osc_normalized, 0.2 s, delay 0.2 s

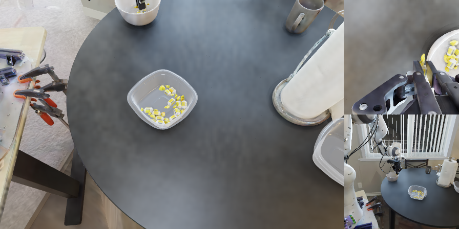R 509 255 131, 2 1 -100, -42 91 0, 13. Camera 560 -374 587, 4 46 -89, 100 -7 1

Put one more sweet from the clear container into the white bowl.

[-0.031, 0.157, -0.050, 0.000, 0.000, 0.000, 1.00]
